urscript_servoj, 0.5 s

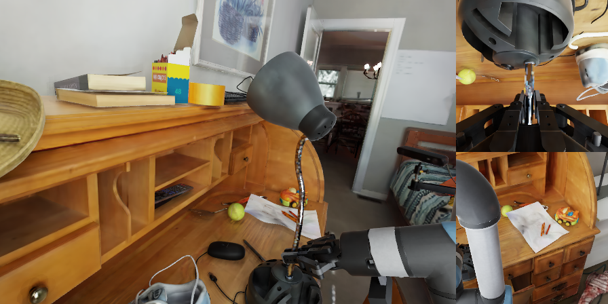R joints -199 -55 152 -247 -82 175, 490 8 318, 86 -15 -50, 17 98 0, 11. Camera 459 477 645, 38 -89 -26, -91 -41 10
servoj([-3.4753, -0.9579, 2.6461, -4.3045, -1.4326, 3.0623])
rq_move(223)

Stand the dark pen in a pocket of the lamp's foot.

servoj([-3.4763, -0.9538, 2.6502, -4.3068, -1.4338, 3.0566])
rq_move(119)
